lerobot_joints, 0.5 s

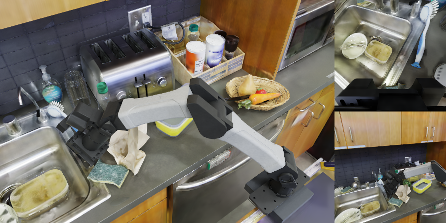R joints 46 142 120 -32 4 18, 401 424 41, 44 37 -82, 49 -86 -12, 35. Camera -169 530 799, 58 -41 -71, -58 -82 0
{"j1.pos": 46.3, "j2.pos": 142.4, "j3.pos": 119.7, "j4.pos": -32.4, "j5.pos": 3.8, "j6.pos": 17.5, "grip.pos": 47}

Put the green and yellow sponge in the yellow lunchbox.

{"j1.pos": 45.2, "j2.pos": 146.4, "j3.pos": 120.7, "j4.pos": -30.8, "j5.pos": 1.9, "j6.pos": 15.6, "grip.pos": 49}
